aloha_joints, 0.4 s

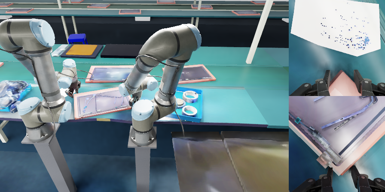R joints -53 -78 -157 -32 97 -28, 269 -231 18, 1 15 -99, 91 -42 -5, 39. L joints -87 -95 -147 -15 100 -63, 385 235 22, 24 19 -95, 90 -42 14, 50. Camera -780 -355 881, 80 4 -59, 5 -100 0
[-1.525, -1.662, -2.561, -0.261, 1.742, -1.092, 0.57, -0.924, -1.360, -2.731, -0.551, 1.687, -0.489, 0.45]

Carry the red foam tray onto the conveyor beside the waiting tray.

[-1.525, -1.662, -2.561, -0.261, 1.742, -1.092, 0.08, -0.924, -1.360, -2.731, -0.552, 1.685, -0.489, 0.00]
